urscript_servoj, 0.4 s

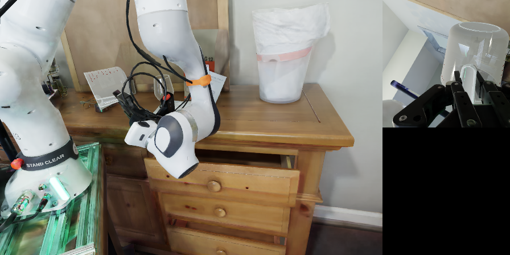R joints -1 39 -16 -141 48 56 66, 199 138 135, -40 81 43, 10 50 -86, 22. Camera 220 -605 356, 24 86 -46, 94 -32 -11
servoj([-0.0169, 0.6749, -0.2773, -2.4674, 0.8365, 0.9819, 1.1570])
rq_move(190)

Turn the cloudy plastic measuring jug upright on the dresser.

servoj([0.0057, 0.7771, -0.3585, -2.5826, 1.0238, 0.9023, 1.6804])
rq_move(255)
